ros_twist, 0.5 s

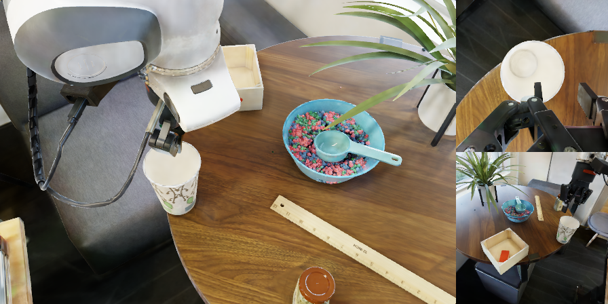R 466 106 168, -1 24 -97, 61 77 18, 44. Camera 394 -283 639, 21 56 -80, 94 -35 0

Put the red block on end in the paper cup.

twist: {linear: {x: 0.134, y: 0.231, z: -0.026}, angular: {x: 0.17, y: 0.34, z: -0.29}}
gripper: {position: 0.044}
